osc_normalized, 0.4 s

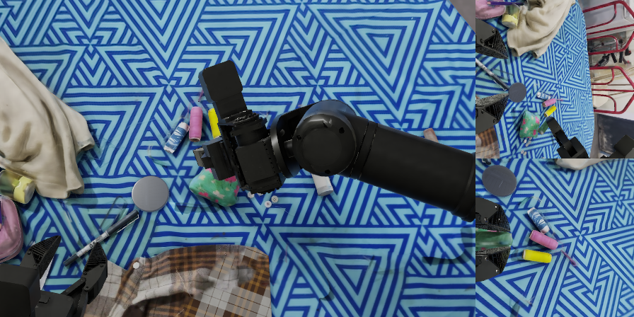R 542 22 76, 44 15 -89, 16 -98 -9, 21. L 413 248 184, 74 -35 -57, -42 -91 0, 50. Camera 160 86 1098, 33 -9 -94, -27 -96 0

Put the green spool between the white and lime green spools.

[-0.086, -0.354, 0.013, -0.036, 0.004, -0.041, 0.78, 0.000, 0.000, 0.000, 0.000, 0.000, 0.000, -0.09]
